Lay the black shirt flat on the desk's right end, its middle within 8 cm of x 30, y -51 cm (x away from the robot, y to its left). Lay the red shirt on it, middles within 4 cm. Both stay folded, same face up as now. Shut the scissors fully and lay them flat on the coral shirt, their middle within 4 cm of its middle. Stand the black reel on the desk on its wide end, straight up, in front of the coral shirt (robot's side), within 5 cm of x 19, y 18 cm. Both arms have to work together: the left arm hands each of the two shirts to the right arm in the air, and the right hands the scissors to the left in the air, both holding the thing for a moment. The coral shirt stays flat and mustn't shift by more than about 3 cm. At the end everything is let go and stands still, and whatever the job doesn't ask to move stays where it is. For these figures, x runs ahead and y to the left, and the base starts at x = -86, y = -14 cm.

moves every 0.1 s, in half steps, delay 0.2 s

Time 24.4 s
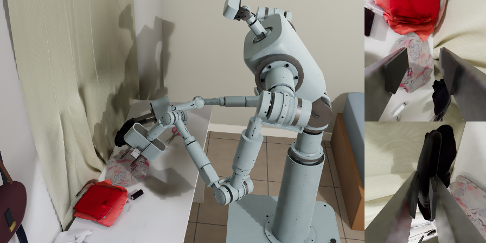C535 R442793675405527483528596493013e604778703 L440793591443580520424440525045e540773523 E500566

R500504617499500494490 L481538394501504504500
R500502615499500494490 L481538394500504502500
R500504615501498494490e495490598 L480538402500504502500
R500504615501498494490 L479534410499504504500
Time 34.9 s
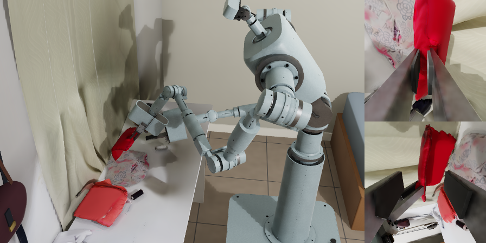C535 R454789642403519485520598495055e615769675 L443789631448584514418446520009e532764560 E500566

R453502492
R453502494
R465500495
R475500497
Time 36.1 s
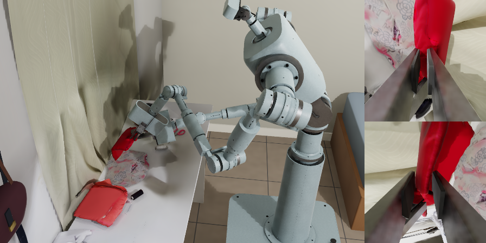C535 R442790640403519485520598496023e603769674 L443788631448584514418446520009e532764560 E500566

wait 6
L500500500500500500537
L500500500500500500537
R500500500500500500481 L498498500500500502524
R500500500500500500492
R500500500500500500492
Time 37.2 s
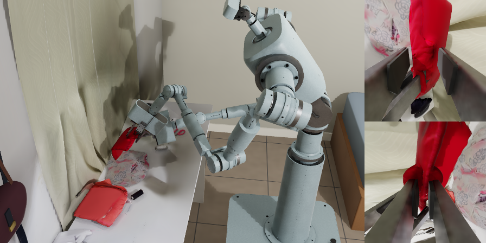C535 R442791641403520485520598496010e603770674 L443787632447584514419445519045e532764560 E500566

R500500500500500500492
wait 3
L508488499
L516476496
L528468498499500496500e474492485
L538466499501502492500e468488486
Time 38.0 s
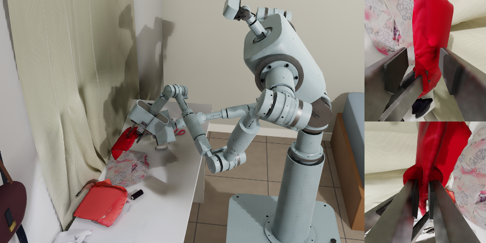C535 R442791640403520485520598496010e603770674 L444786631447584513419445520045e531763560 E500566

R500500516 L549482505502506482500
R500498532 L565506515502506471500
R500498561500502500492 L578520524503508461500
R501500583500504498492 L588530526504510453500e484484516
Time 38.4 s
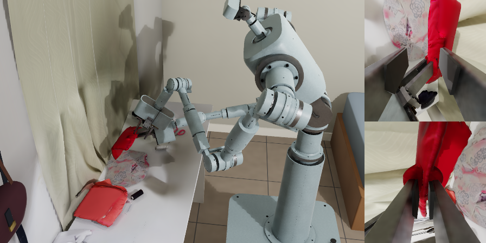C535 R442790643403519484520598496010e604771677 L456783632459590515413457522045e528761560 E500566

R502500601 L584528525504508457500e476484505
R503498609500502498492 L571524519501508464500
R502500615501502496492 L559520516502506469500
R501498613 L547514516503504475500e484490498
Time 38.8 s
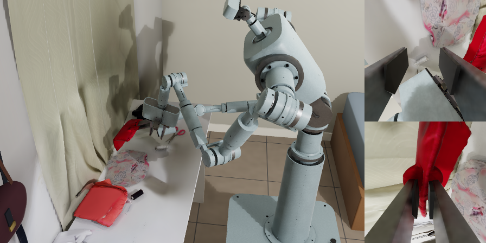C535 R442790662403521486522597494010e605775688 L474789637491598519405486528045e526759563 E500566

R502498615500502498492 L532510510502504482500e474490483
R502500615 L516508502499504490500
R502498615500502498492 L508504501
R504498615501504496492 Le479494481
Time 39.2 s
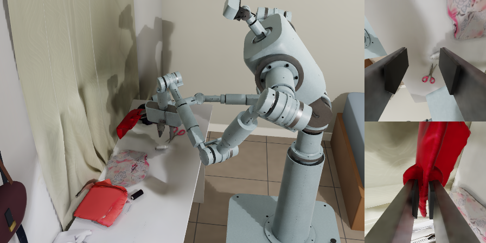C535 R442790685404523487524597493010e605778706 L481791639505598520405498531045e524757563 E500566

R504498615 Le472492476
R501498613500502498492 L495500497
R502500615
R502500615501502496492
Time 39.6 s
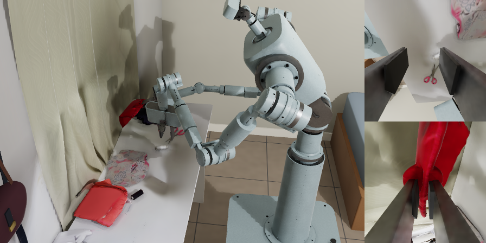C535 R443790709404525489526596492010e606778725 L481792639506598520405499531045e521757561 E500566

R504500615e502482587 Le481494482
R503498611500502498492 Le477492479
R503506596499504496492
R503512582
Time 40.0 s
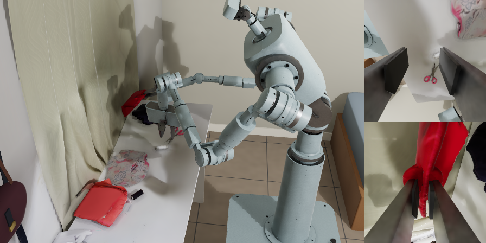C535 R443790732404527490528596491010e606775744 L481792639506598520405499531045e520756560 E500566

R506526558499500496492e505476564
R510538541
R513544524499500496492
R516548514499500494492 Le486494488
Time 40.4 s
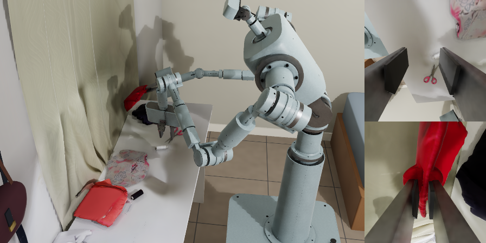C535 R445796746405530491531595490010e608770757 L481792639506598520405499531045e519756558 E500566

R527536502 Le486494488
R534520495499500496492
R537516491
R539514489497500496492
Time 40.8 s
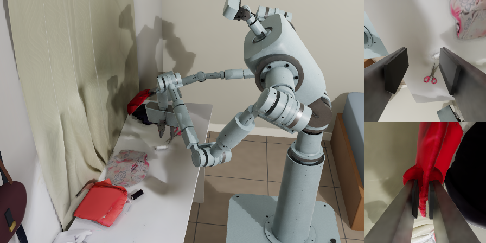C535 R450802746406533490534594490010e611768761 L481792639506598520405499531045e517755557 E500566

R539520489
R535522491
R531528488499500496492e525500492
R529532492e521500491
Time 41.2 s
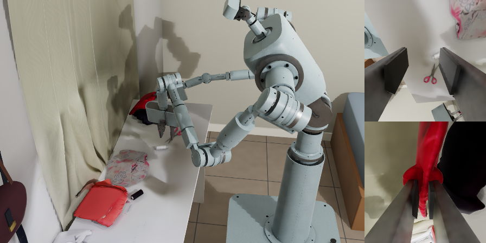C535 R458806744407534490535593489010e617768760 L481792639506598520405499531045e517755557 E500566

R518530496499500496492
R510534497
R502526500500500498492
R500522500499500496492
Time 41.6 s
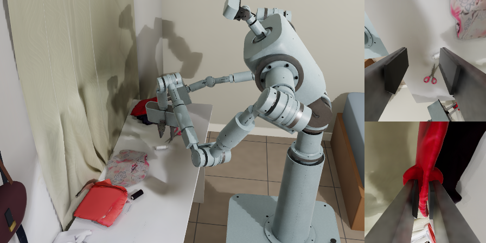C535 R461812742407536490537592488010e620768759 L481792639506598520405499531045e517755557 E500566

R498510502
Re497498506
Re499496508
hold
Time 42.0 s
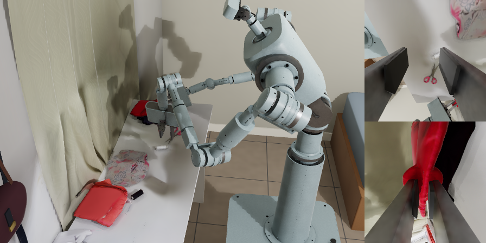C535 R461814743408537490539591488009e619768760 L481792639506598520405499531045e517755557 E500566

hold
hold
R500500500500500500537
R500500500500500500537
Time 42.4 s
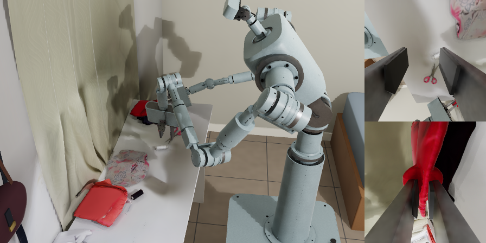C535 R461814743408538490539591488009e619767760 L481792639506598520405499531045e517755557 E500566

R500500500500500500524
hold
R514500500
R529498502
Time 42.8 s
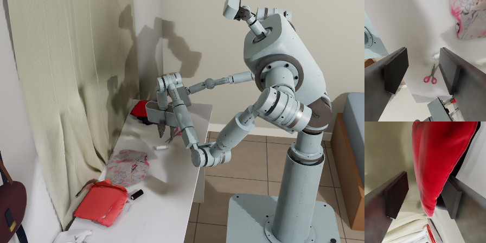C535 R461814743408537490538592488046e621767761 L481792639506598520405499531045e517755557 E500566

R545492506
R557490506
R551472505
R541454504
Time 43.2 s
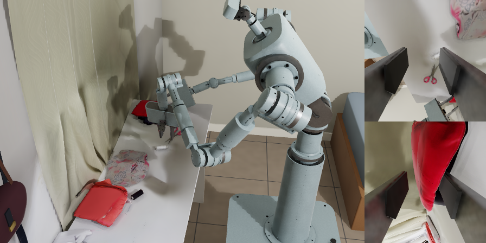C535 R470812743408538490539591489046e627765760 L481792639506598520405499531045e517755557 E500566

R529456494499504492540
R524470481498506484540
R523486463494512473526
R523502450495516460505
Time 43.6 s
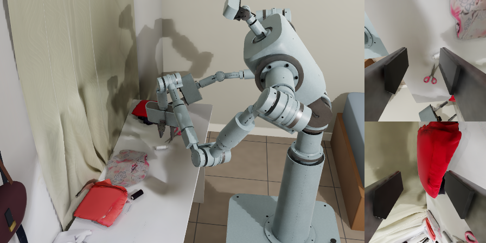C535 R477805741412547492548587487085e631769745 L481792639506598520405499531045e517755557 E500566

R523510432491520453500
R522512426493520448500
R519512419493520447500
R517514419492520447500e365514404
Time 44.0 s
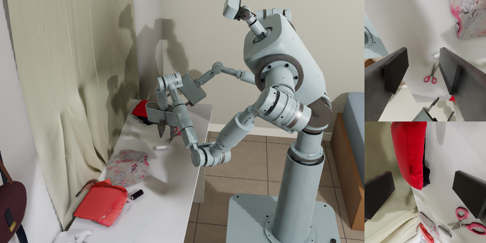C535 R485810727436577499574562474088e617776720 L481792640506598520405499531045e517755558 E500566

R517512417493518449500e366500412
R518514415491518449500
R515514423493516452500
R513512434494514456500
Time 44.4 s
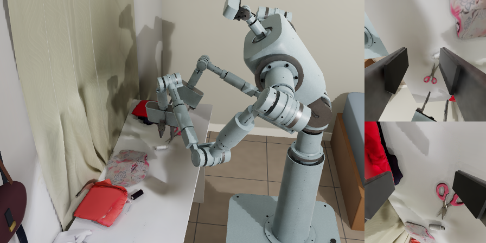C535 R490814713468595502587531462088e595778705 L481792640506598520405499531045e517755558 E500566

R511510448495512466500
R508506456496510474500
R508506469497506480500
R501502480498504488500
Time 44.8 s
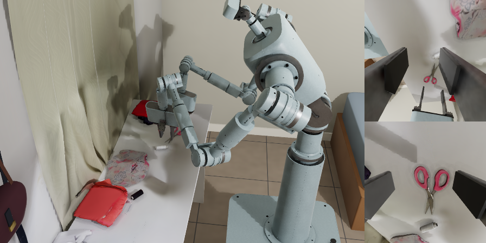C535 R493817702494600500588505453088e578774698 L481792639506598520405499531045e517755558 E500566

R501502492e489498510
Re498502512
hold
hold
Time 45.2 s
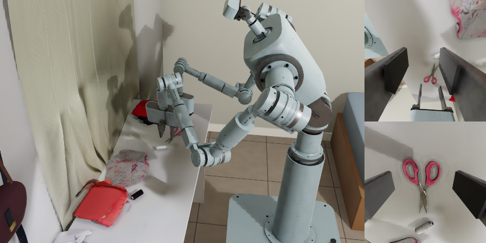C535 R494817698499600499588500452088e574773696 L481792639506598520405499531045e517755557 E500566

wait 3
R501512504
R501526510
R502534512500502500500
R503540510
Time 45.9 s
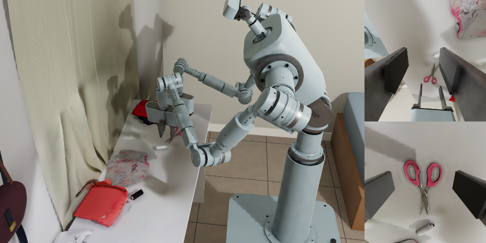C535 R493820700499600500587501451088e575773697 L481792639506598520405499531045e517755557 E500566

R503532504
R502522502
R500516500
R502514500e502504514
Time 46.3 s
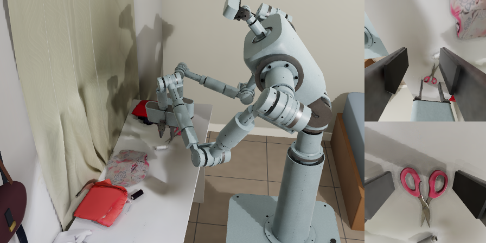C535 R494826701499600500587501451088e577774698 L481792639506598520405499531045e517755557 E500566

R502508500500502498495e500502512
R500502502500500498495
R498500500500500500493
R500500500500500500493
